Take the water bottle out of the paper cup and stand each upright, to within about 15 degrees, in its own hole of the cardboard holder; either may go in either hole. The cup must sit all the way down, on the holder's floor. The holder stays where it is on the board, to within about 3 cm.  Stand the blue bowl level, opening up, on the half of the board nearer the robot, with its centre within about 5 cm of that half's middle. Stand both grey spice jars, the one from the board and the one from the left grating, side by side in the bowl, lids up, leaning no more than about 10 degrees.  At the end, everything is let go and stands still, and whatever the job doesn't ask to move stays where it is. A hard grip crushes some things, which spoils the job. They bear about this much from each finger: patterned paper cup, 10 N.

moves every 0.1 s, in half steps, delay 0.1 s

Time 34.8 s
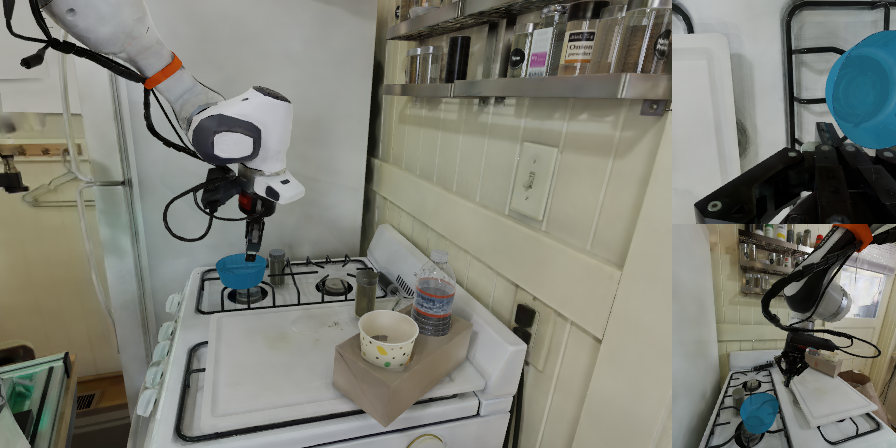C519 R459587437484597518481479596000e392462359

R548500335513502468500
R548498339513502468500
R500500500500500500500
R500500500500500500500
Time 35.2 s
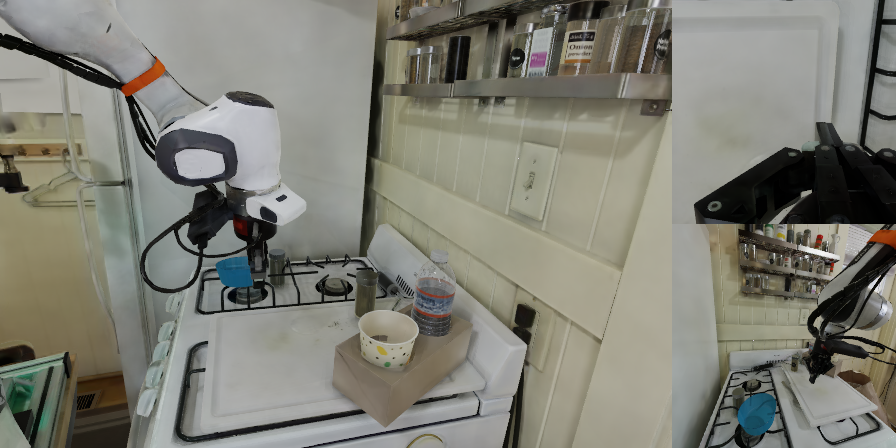C519 R467590414498598522478478595000e383460352

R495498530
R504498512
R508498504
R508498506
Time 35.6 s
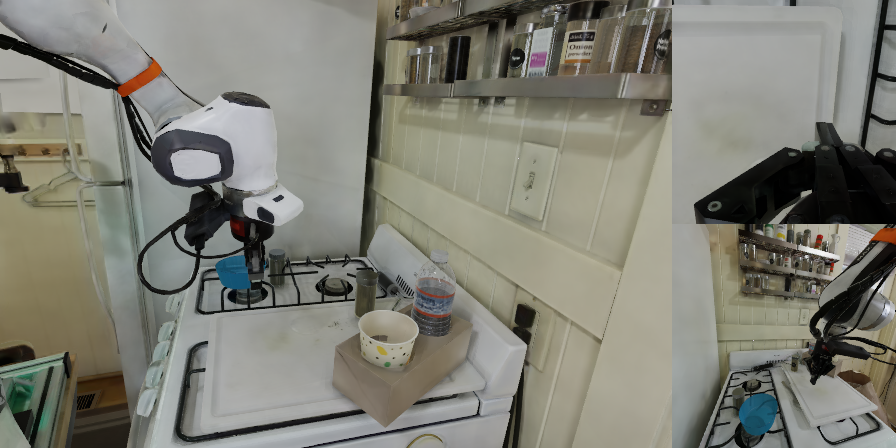C519 R466590415498598521477479595000e382460352

R503492532500498502540
R496488560500492502540
R489482594498484504537
R479480621496480504528
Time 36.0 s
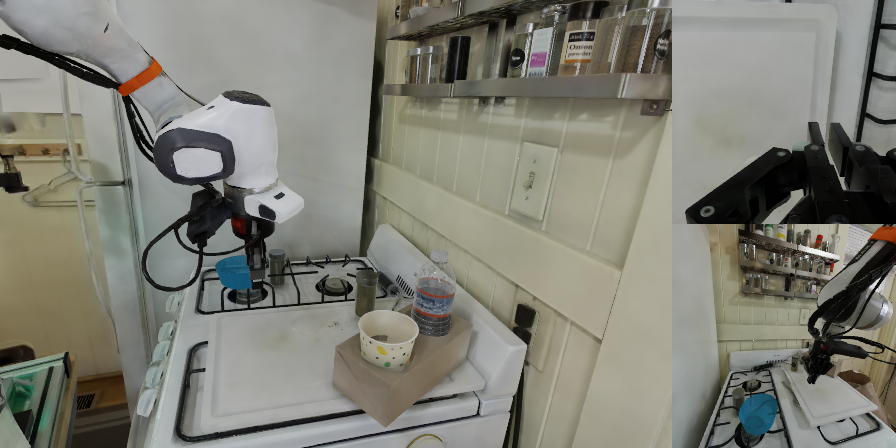C519 R466589418498598521474479594016e383460353

R474478633496478506519
R474478637494478508509
R477482625494480508500
R481484611496482508500
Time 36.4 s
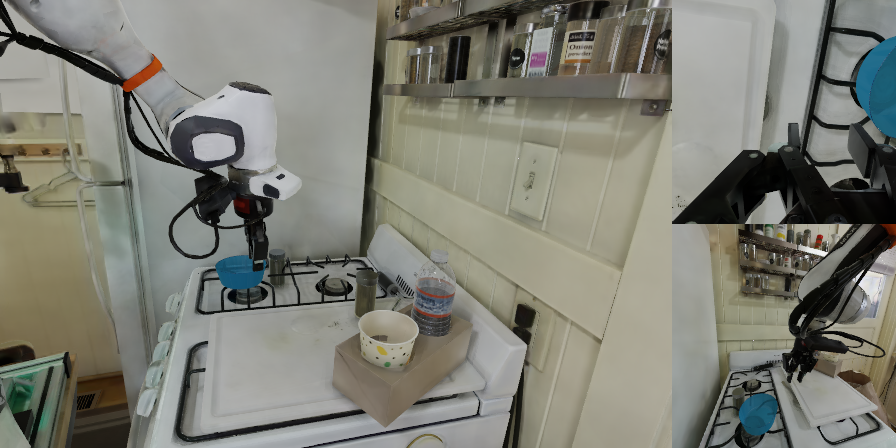C519 R461586436496598519462481591040e387461357

R490490576496490508500
R497496544496496508500
R501498520496500506500
R500498510498502506500
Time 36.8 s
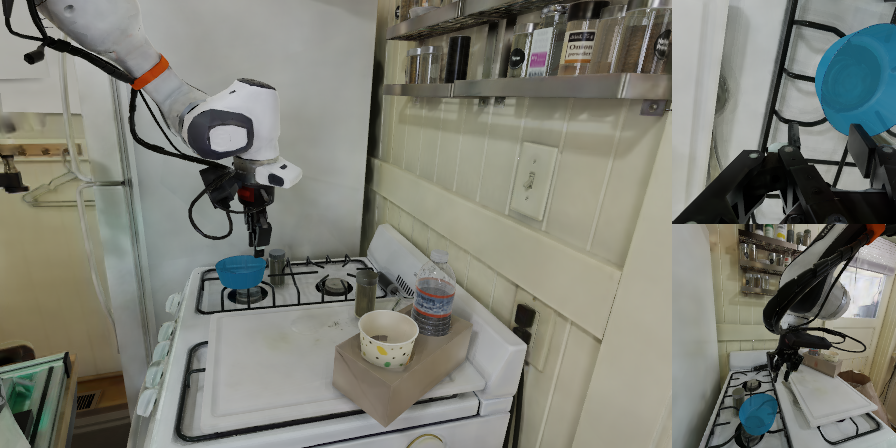C519 R460584446493598518456481588040e392462360

R498496506
R498494506
R500494506
R500496504
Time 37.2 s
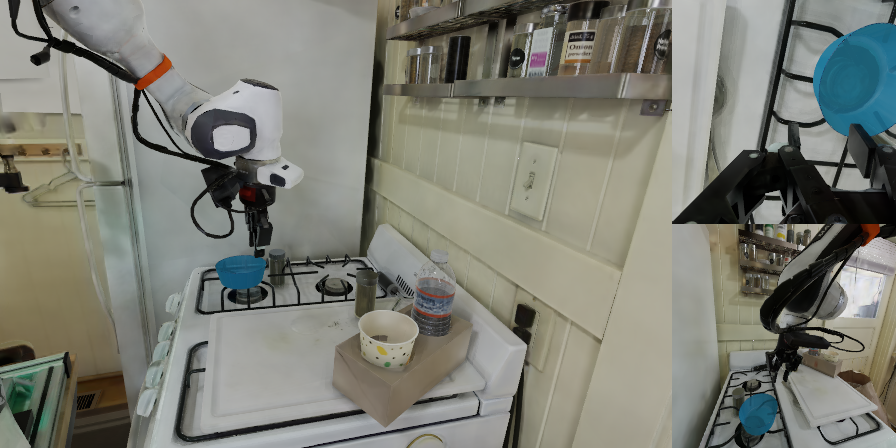C519 R460584447492598517457481588040e393462361

hold
hold
hold
hold
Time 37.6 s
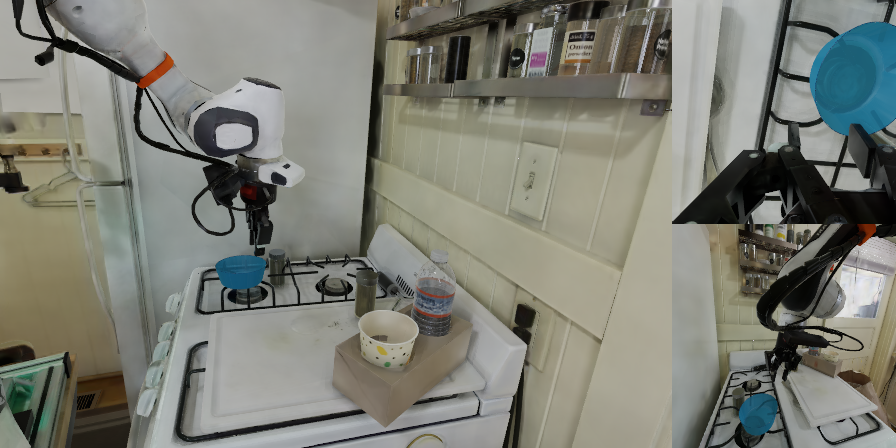C519 R460584448491598517458481589040e393462361

hold
R488526502
R476552505
R470574509500498500500
R470586511
R476580511
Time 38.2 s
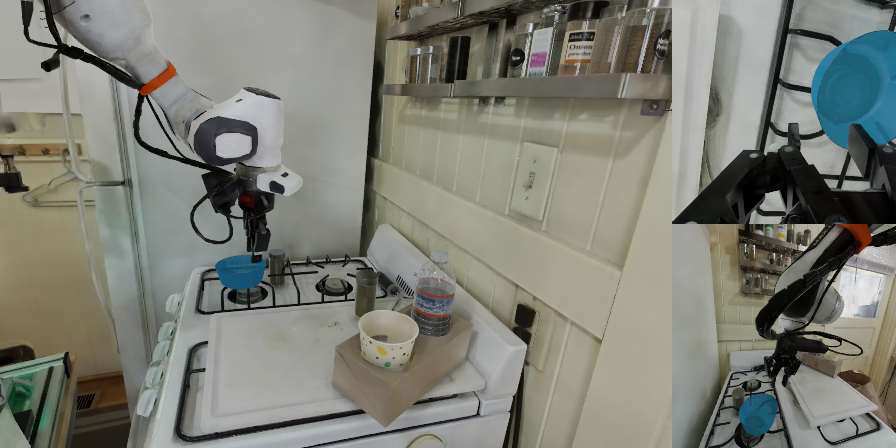C519 R457590448489598516458481588040e396463363

R482570510
R488560510
R492554510502500494500
R494538506502500494500
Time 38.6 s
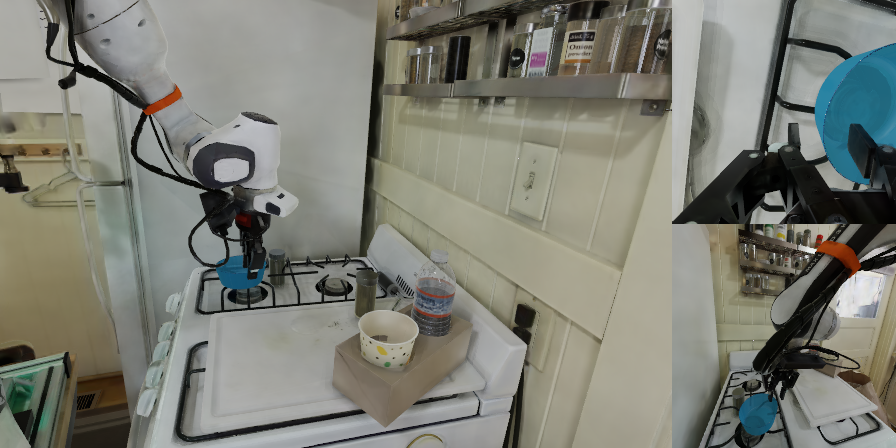C519 R455600449488598516458481588040e401465367

R496524504502500494500
R496510502502500494500
R498502502502500494500
R498500502502500494500
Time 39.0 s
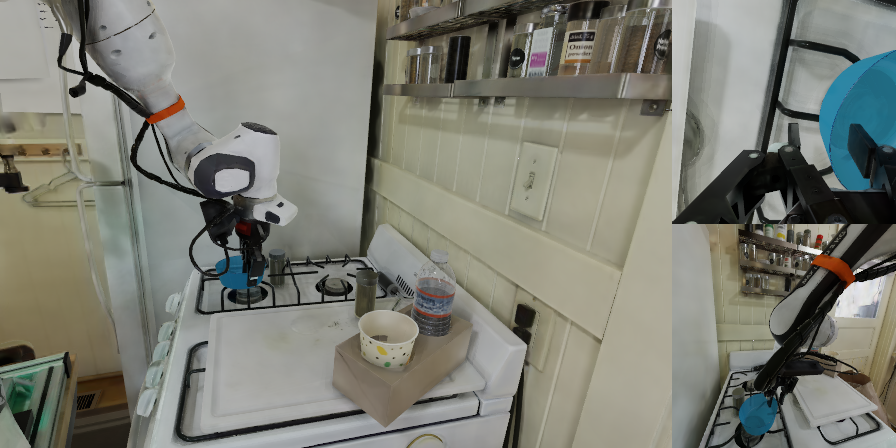C519 R455604450488598515457481588040e404466369

R498500502504500494500
R496500500502500494500
R494502498
R496500494
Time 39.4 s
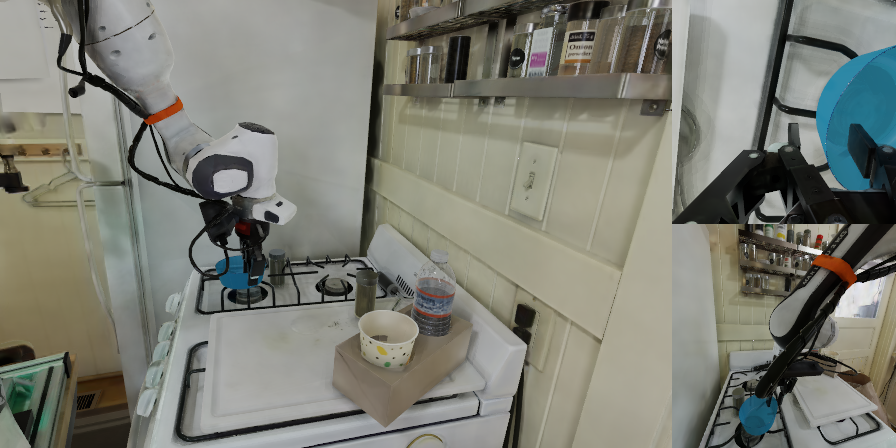C519 R455604451490598516457481588040e404466369

R498498494
R500496496
R500494496
R500494496
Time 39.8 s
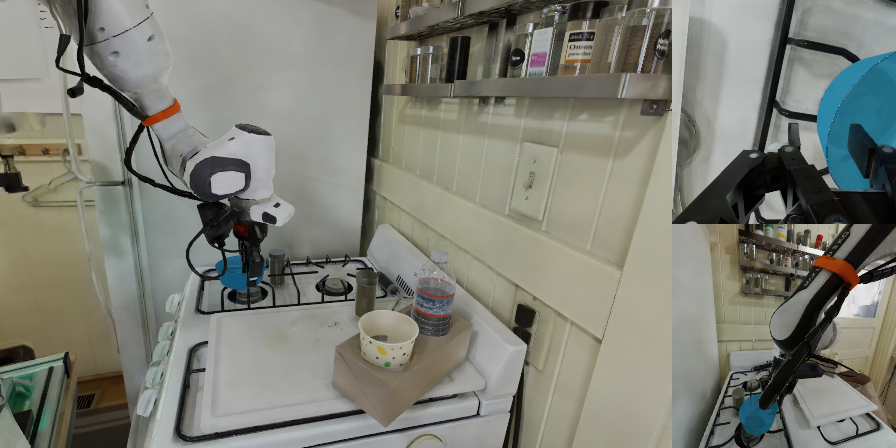C519 R454604450491598516457481588040e403466369

R500496496
hold
hold
hold
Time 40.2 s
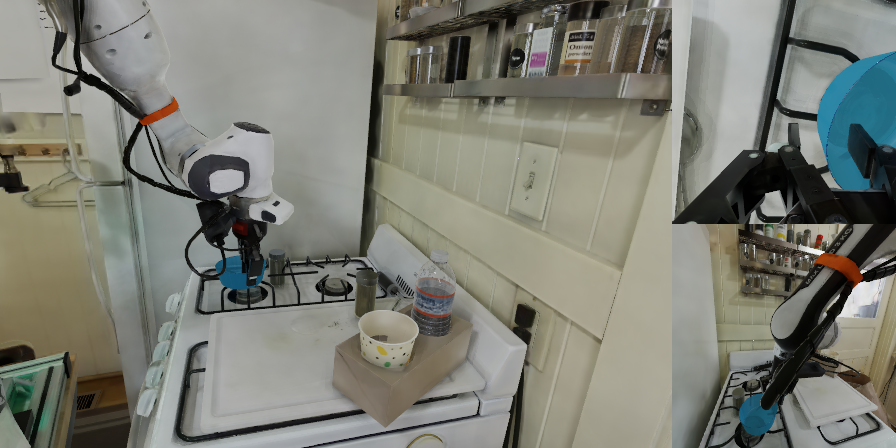C519 R454604450491598516457481588040e403466368

hold
hold
R502500500500500500460
R502500500500500500460
R502500500500500500462
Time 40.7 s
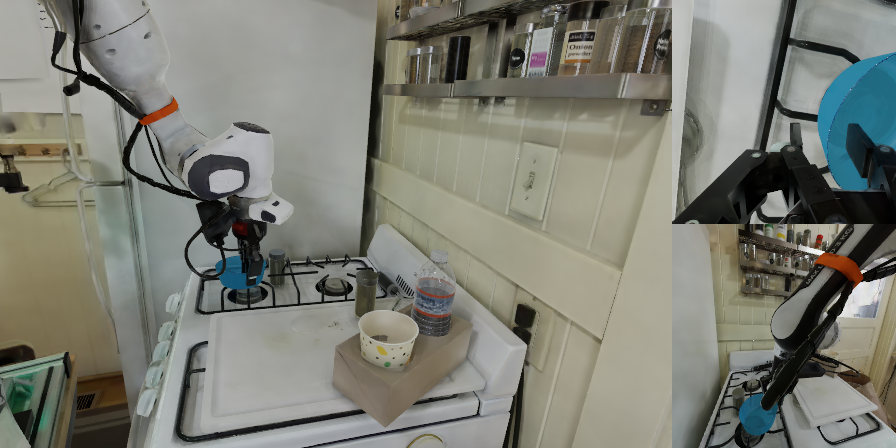C519 R454604450491598516457481588032e402466368

R502500500500500500472
R502500500500500500482
R502500500500500500492
hold
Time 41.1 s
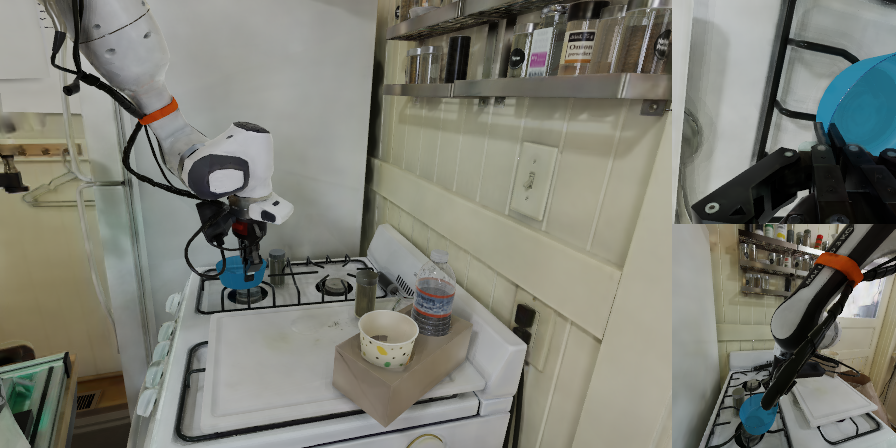C519 R454604450491598516457481588004e402466368

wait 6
R500480500
R500458500
R498422498
R496390496
R507380466
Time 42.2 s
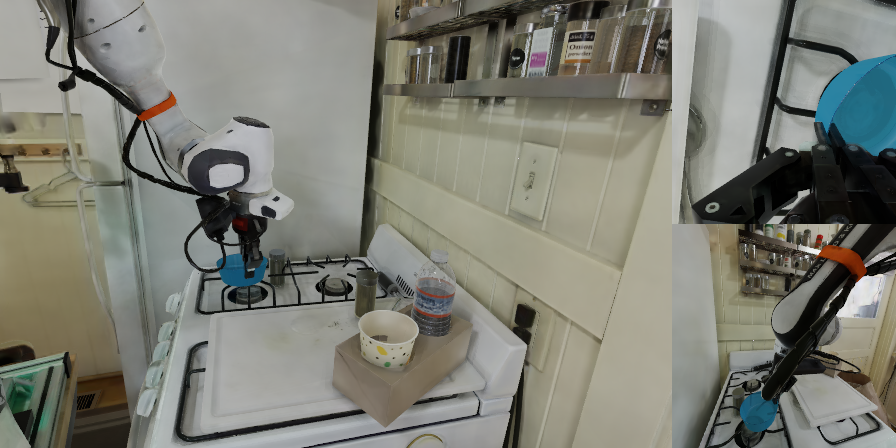C519 R455600449492598516457482588004e400465366

R516384434504500502497
R533424391506500504497
R544462361508498506497
R548494345508496506497
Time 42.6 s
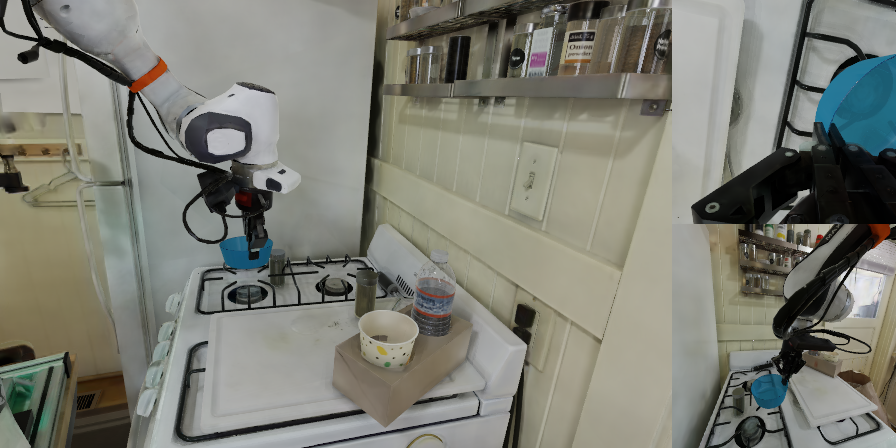C519 R460586439492598516458483589004e391461359

R548510343508496506497
R546512349510494504497
R546510355512494504497
R546508357512494504497
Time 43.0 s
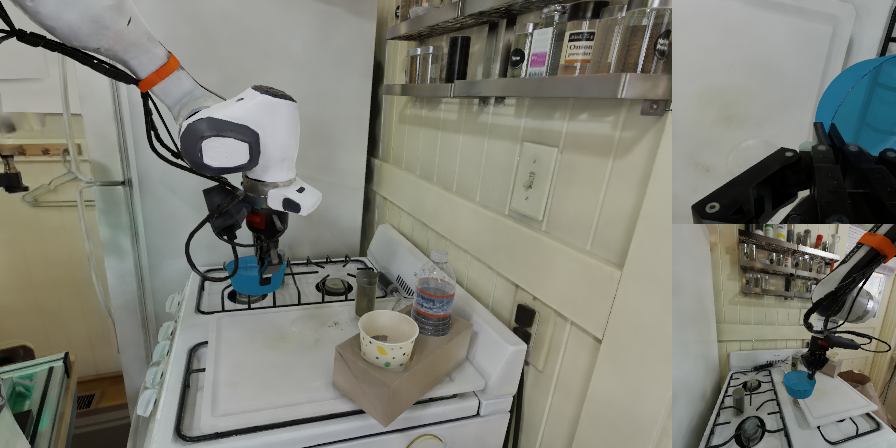C519 R471588413491598517459481589004e388460353

R548506359512494504497
R545512381512494502497
R539520401510492502497
R532532429508492502497
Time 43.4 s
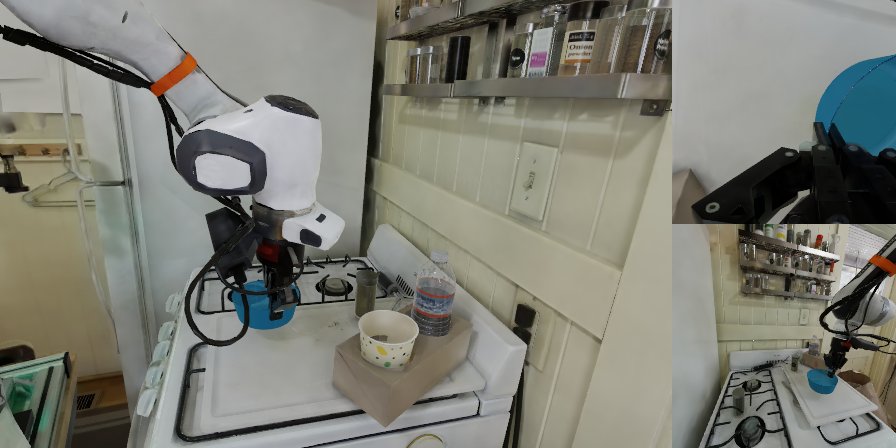C519 R479590389490598519460479589003e390460350

R529542449508492502497
R521534475506494502497
R520520497506494500497
R520508513506494498497
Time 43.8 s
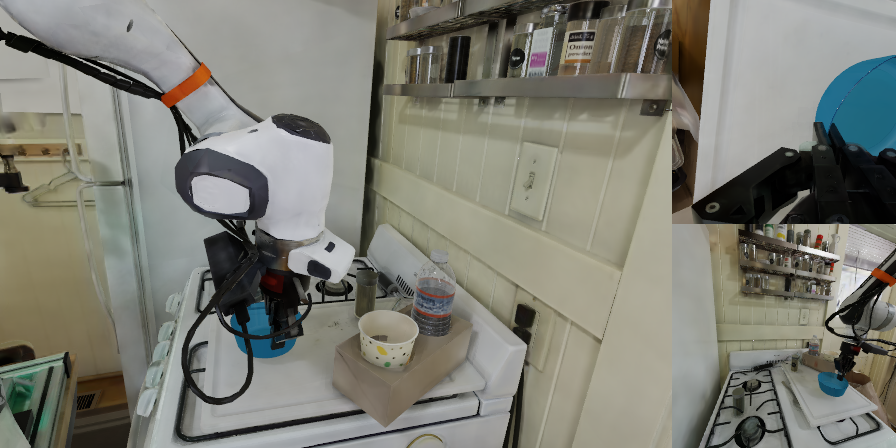C519 R481596378488597519460477589003e394461349

R523498519508494496497
R523496519508496496497
R521496519508496496497
R516498516506496496497
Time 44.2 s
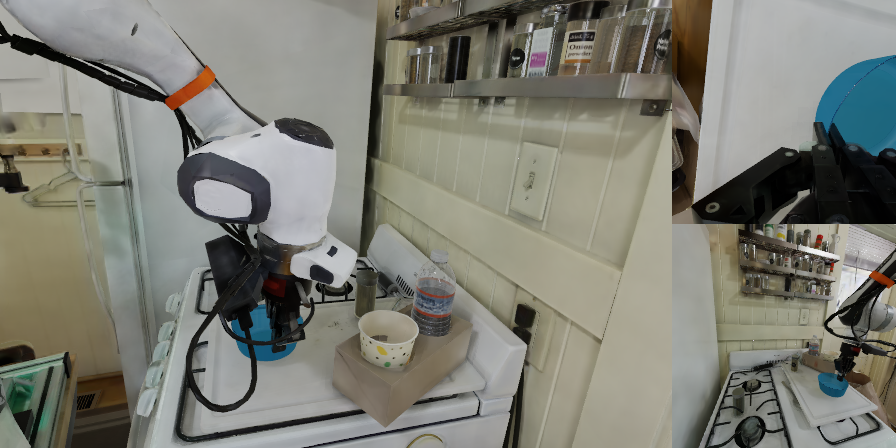C519 R482596379488597520459476588003e395461349

R510502512
R506504508
R500504506
R500502504
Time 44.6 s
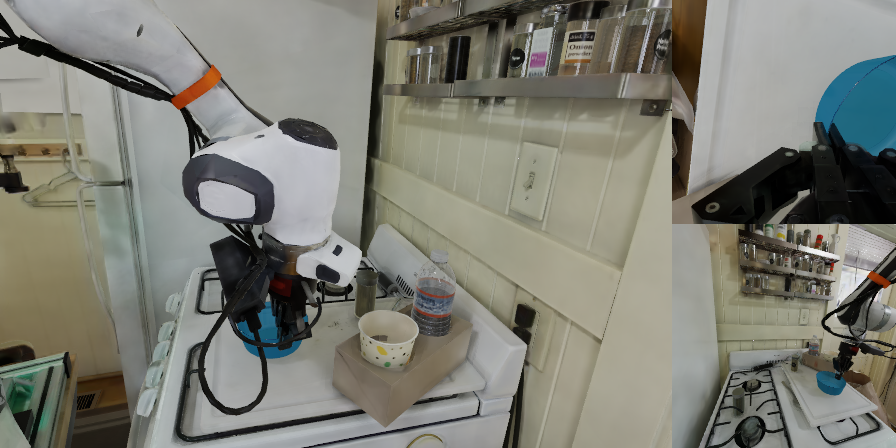C519 R484596380489597522457475587003e396461350

hold
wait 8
R498508500
R500516500
R500526500
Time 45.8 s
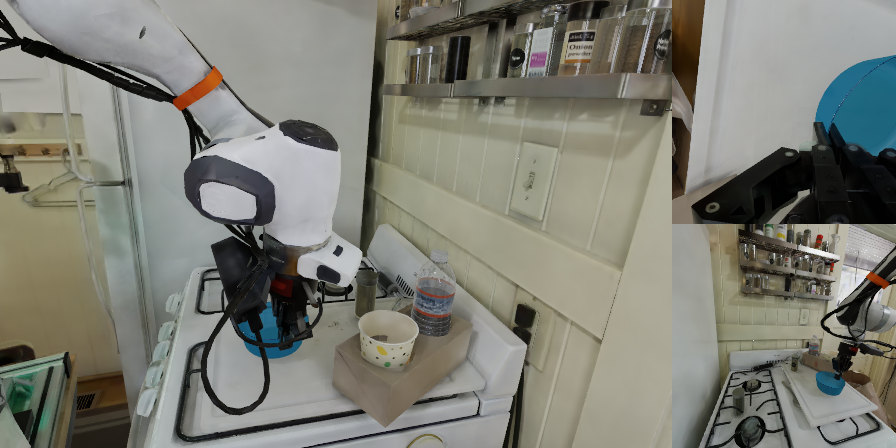C519 R484596380489597522457475587003e397461350

R498536500
R496532500
R496524500
R496516500
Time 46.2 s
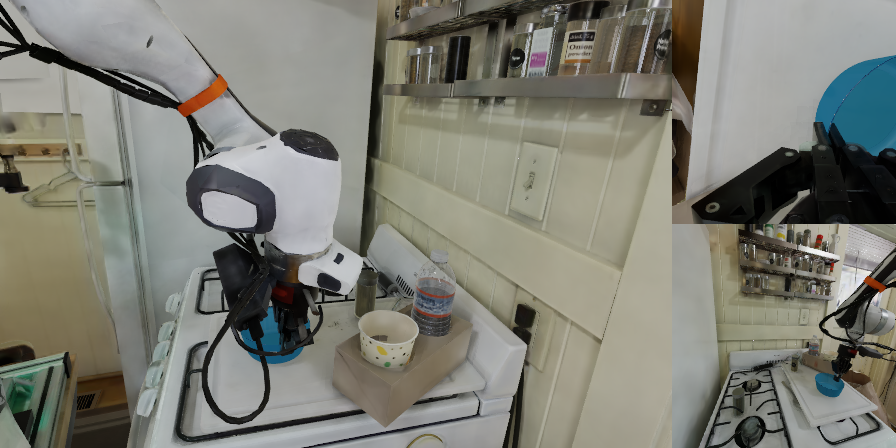C519 R484599380489597522458475587003e399462350

R496508502
R496506502
R496506502
R496506500
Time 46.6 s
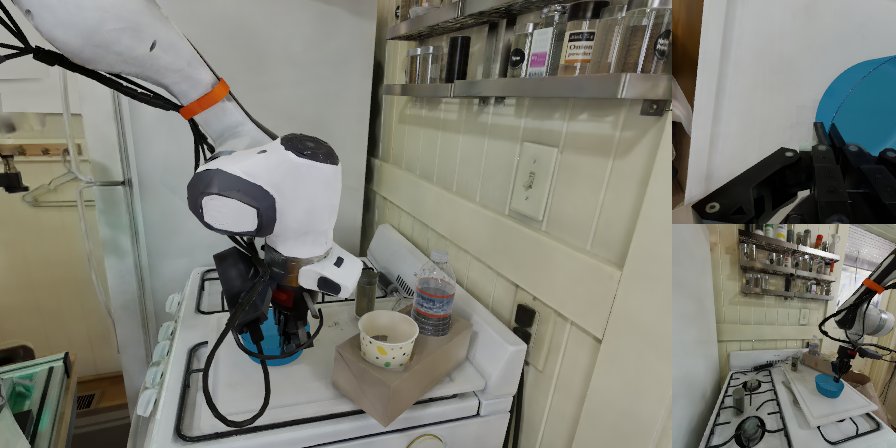C519 R484600381489597522457475587003e400462351

R496506500
R496504498
R496502498
R496502498
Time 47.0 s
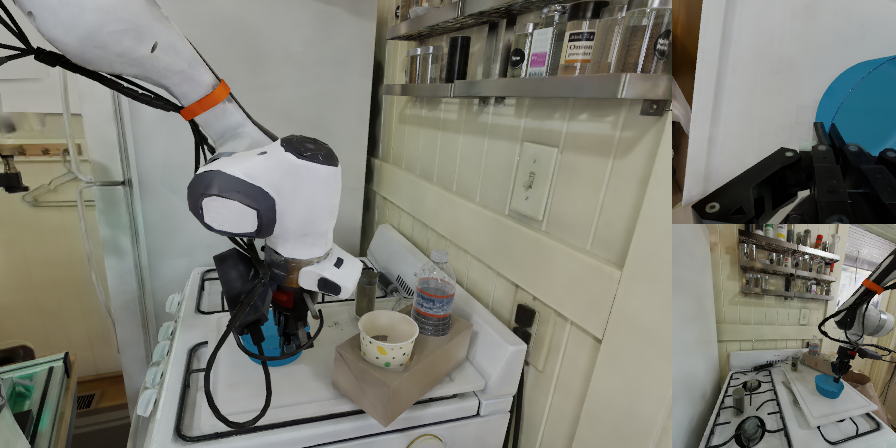C519 R484601381489597522457475587003e400462351

R496502498
R496502498
R496502498
R496502498
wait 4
R496500498500500502532
R496500498500500502532
R498500500500500502530
R504496502500500500521
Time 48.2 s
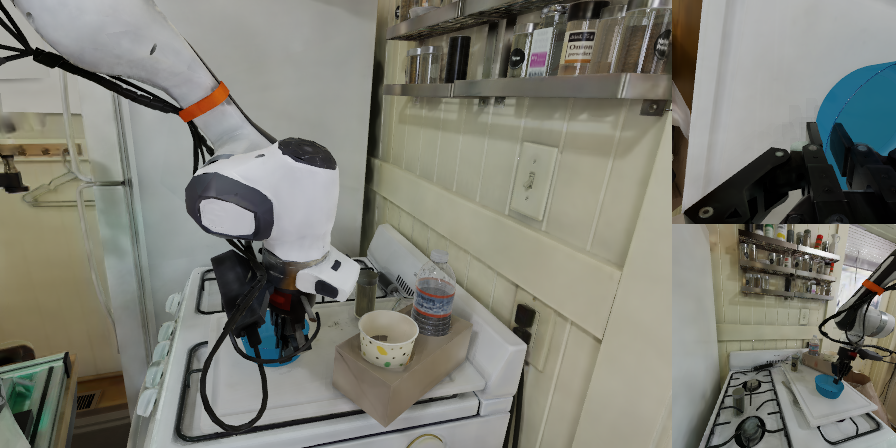C519 R483602380489597522457475587018e400462351

R510492502500500498512
R510492502
R510492502
R510492502
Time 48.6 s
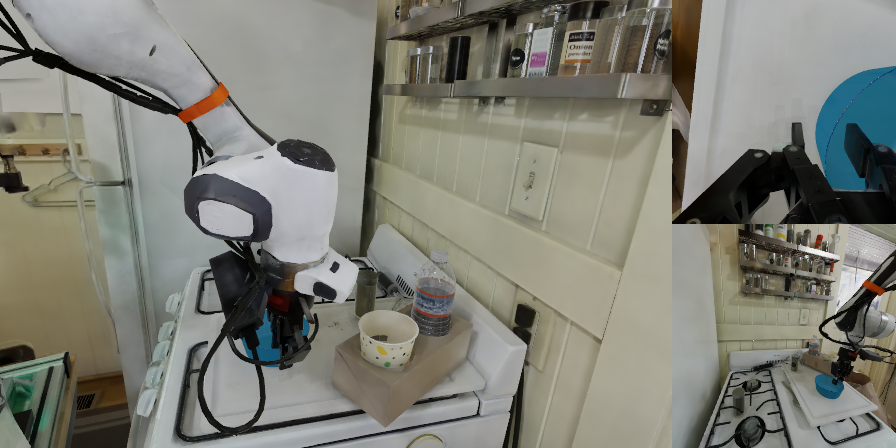C519 R483602380488597522457475587035e400462351

R508492502
R504494502
hold
hold
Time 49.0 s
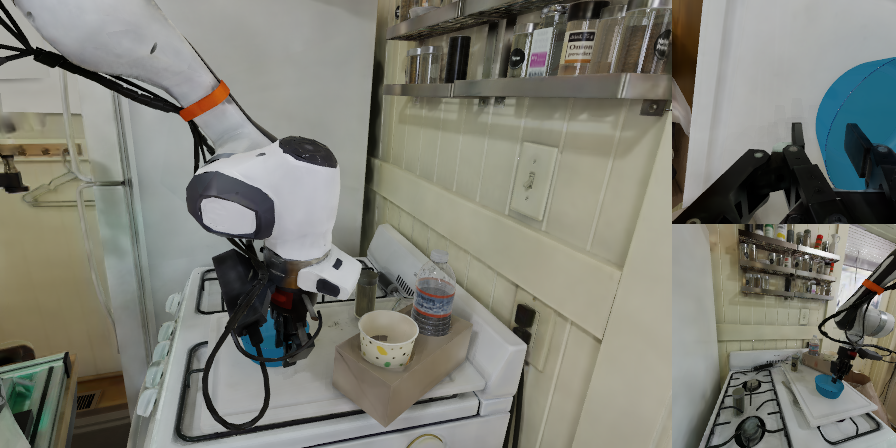C519 R484601381489597522457475587035e400462351

hold
R502474492
R504446488
R514414500500500502530
R524390509498502502530
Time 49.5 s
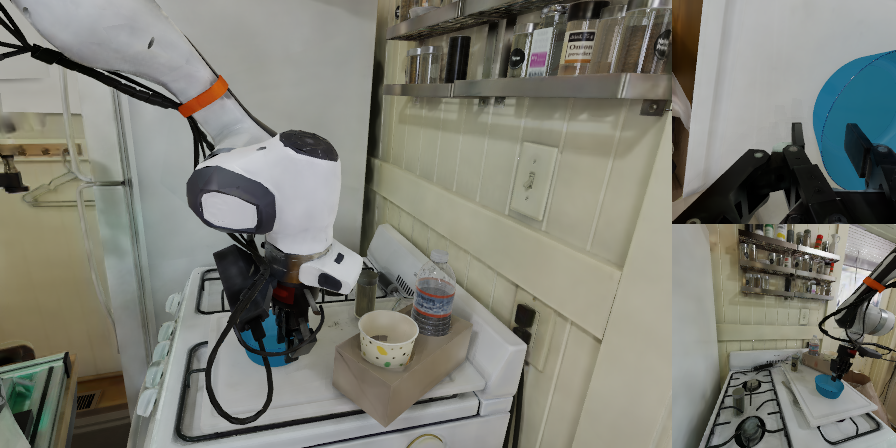C519 R485598381490597523456475586036e399462350

R539386543498502504528
R550392573496504504518
R563412602496502502509
R571430618492502502500
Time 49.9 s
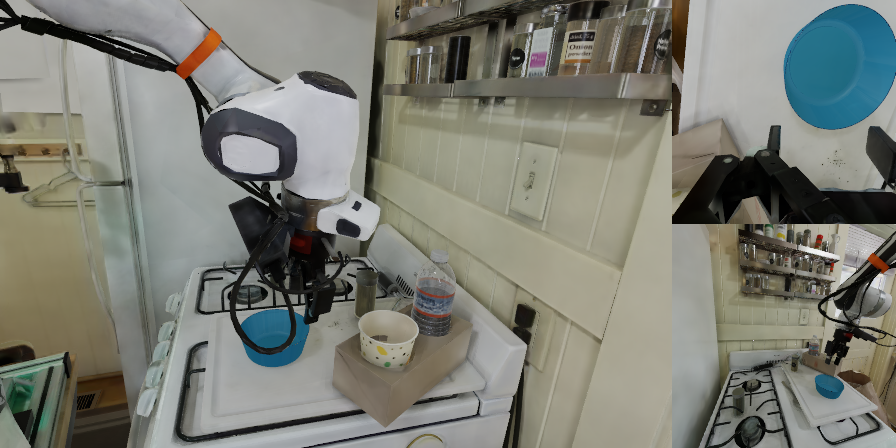C519 R491580388492597524456475586065e394461349

R583458626486504492500
R595480625480504483500
R603502627477506477500
R612512629477506471500
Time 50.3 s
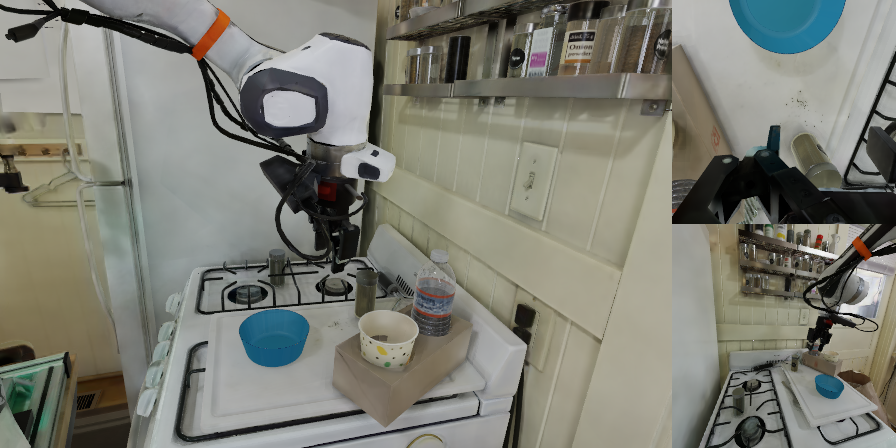C519 R501570407499598519454483587065e398462354

R601520611481506474500
R591522594483506478500
R566522556490506486500
R547520527494506492500
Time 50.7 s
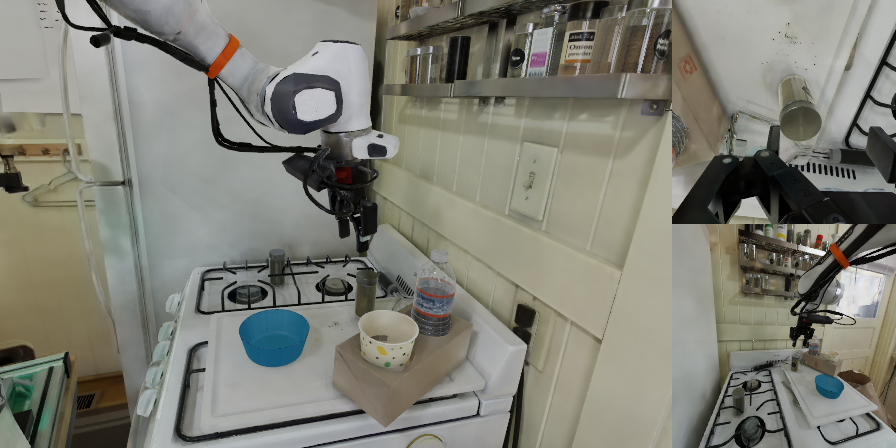C519 R513569423513599510454497589065e406465360

R532516507496504498500
R522514499
R518514498
R514516496
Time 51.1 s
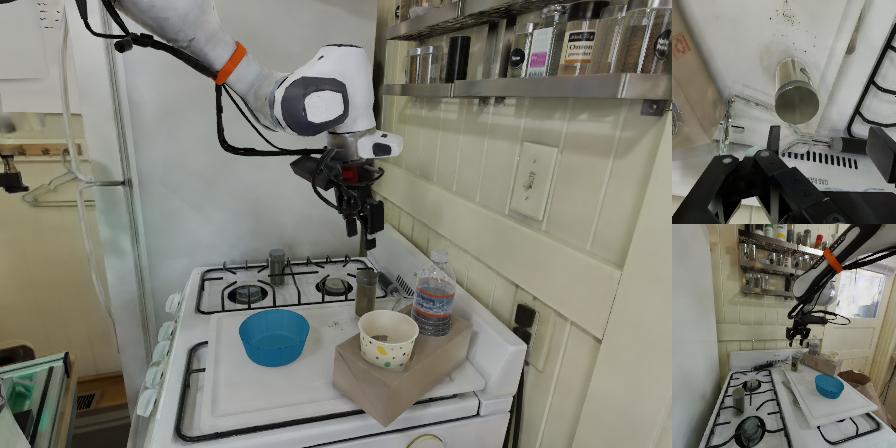C519 R516570426515598509454499589065e409466362

R512516496
R510512496
R506506496
hold
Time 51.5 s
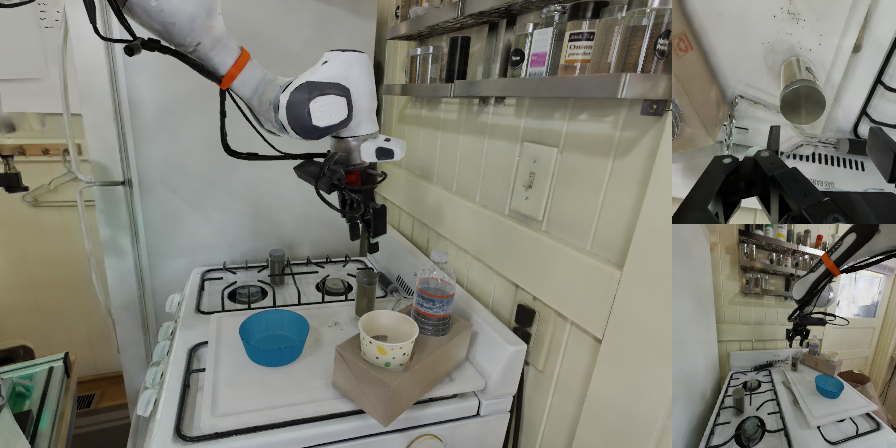C519 R517572426515599508455500589065e411467363

hold
R496496500
R494496500
R494498500
R494498500
R494498500
R494498500
R494498498
R496498498
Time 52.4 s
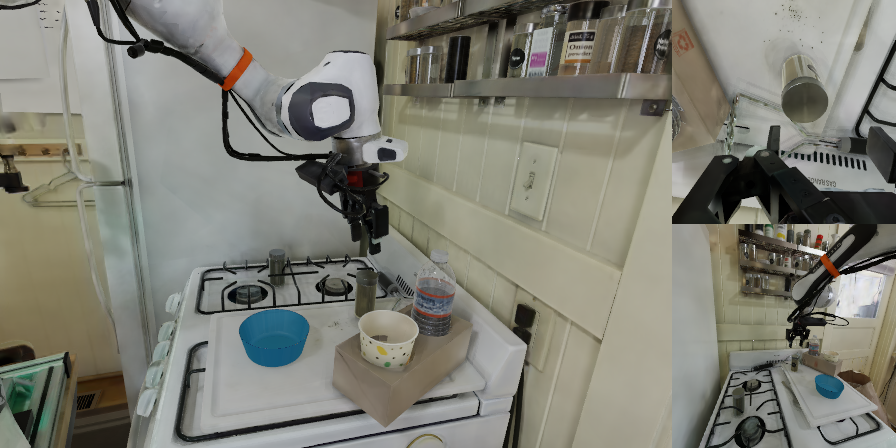C519 R518572426515599508455500589065e411468363

R496498498
R498498498
R498498498
R500520494
R504546490
R506568488
R512584490
R518582496
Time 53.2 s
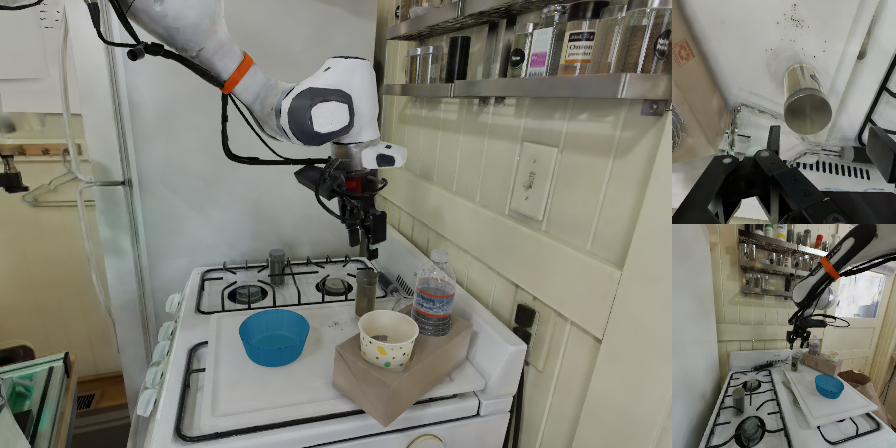C519 R517575424513599507456500590065e412468363

R520576499
R520566503502500494500
R520560503504500494500
R516544504504500494500
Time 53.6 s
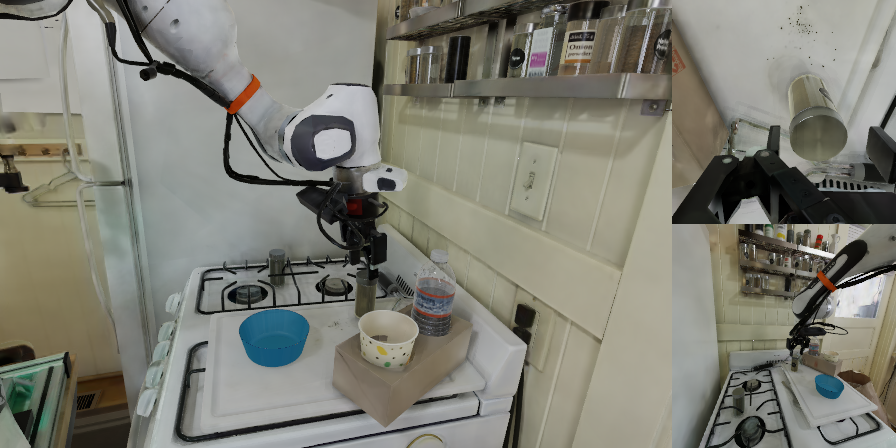C519 R518585424513599507456500590065e416470365

R514530502
R512518500
R512512500
R512512500
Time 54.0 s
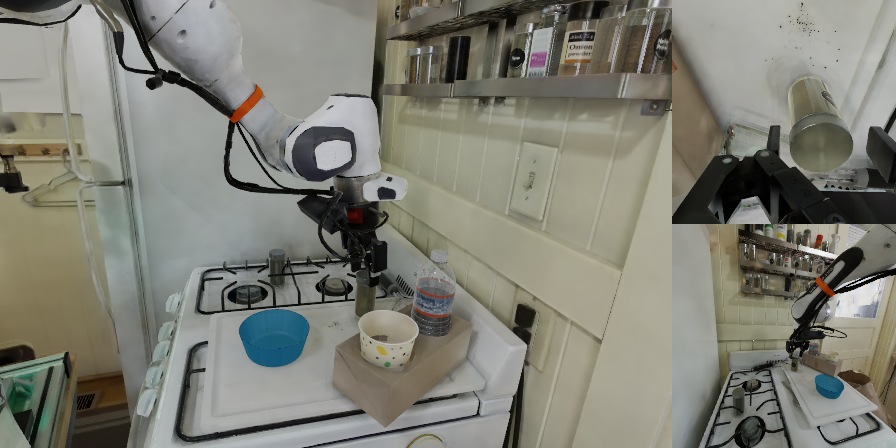C519 R519588425514599507456500590065e418471366

R508512498
R504512498
R502508500
hold
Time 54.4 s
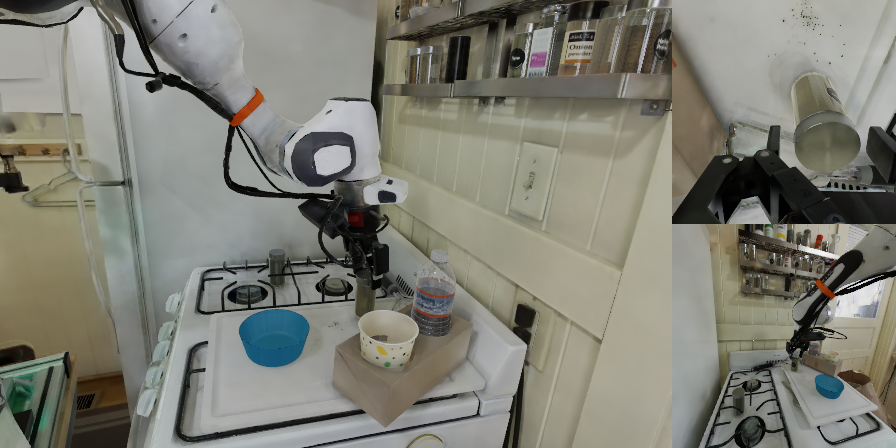C519 R520589424515598508456499590065e418472366

hold
hold
hold
hold
hold
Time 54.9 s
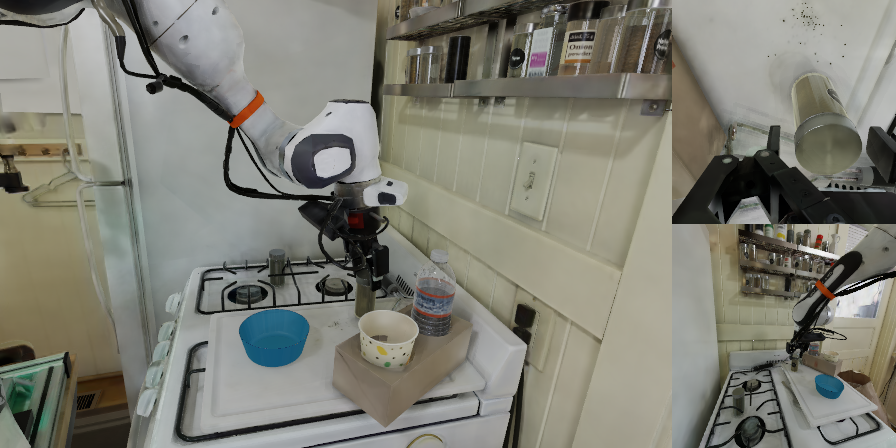C519 R520590424515598508456499590065e419472366

hold
hold
hold
hold
R500496500500498500460
